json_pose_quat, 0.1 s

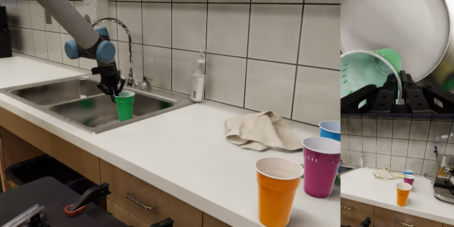R 639 109 9, 13 -14 -98, -63 76 -19, 5. Camera -258 -1106 429, 68 67 -31, 70 -71 0
{"arm": {"position": [0.639, 0.109, 0.009], "rotation": [0.037, -0.337, 0.936, -0.090], "gripper": 0.005}}

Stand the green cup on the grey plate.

{"arm": {"position": [0.639, 0.108, 0.005], "rotation": [0.036, -0.338, 0.936, -0.091]}}
